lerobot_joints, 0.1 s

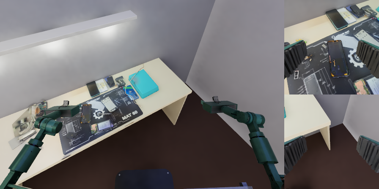R joints -103 79 115 -98 25 43 -13, 551 -453 160, 74 2 -67, 3 -100 1, 80. L joints 79 88 -92 -78 10 43 -18, 555 453 163, 73 -2 -68, -1 -100 1, 80. Torso joints 99. Base. Camera 60 1 922, 60 -1 -80, -3 -100 -1
{"right_j1.pos": -103.0, "right_j2.pos": 79.4, "right_j3.pos": 114.7, "right_j4.pos": -97.5, "right_j5.pos": 25.0, "right_j6.pos": 43.0, "right_j7.pos": -12.8, "right_grip.pos": 100, "left_j1.pos": 78.7, "left_j2.pos": 88.3, "left_j3.pos": -92.3, "left_j4.pos": -78.0, "left_j5.pos": 10.0, "left_j6.pos": 43.2, "left_j7.pos": -17.8, "left_grip.pos": 100, "t1.pos": 99.0, "forward.pos": 0.0, "left.pos": 0.0, "turn_left.pos": 0.0}

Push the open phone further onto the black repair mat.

{"right_j1.pos": -103.0, "right_j2.pos": 79.4, "right_j3.pos": 114.7, "right_j4.pos": -97.5, "right_j5.pos": 25.0, "right_j6.pos": 43.1, "right_j7.pos": -12.8, "right_grip.pos": 100, "left_j1.pos": 78.7, "left_j2.pos": 88.3, "left_j3.pos": -92.3, "left_j4.pos": -78.0, "left_j5.pos": 10.0, "left_j6.pos": 43.2, "left_j7.pos": -17.8, "left_grip.pos": 100, "t1.pos": 99.0, "forward.pos": 10.2, "left.pos": -1.0, "turn_left.pos": -0.6}
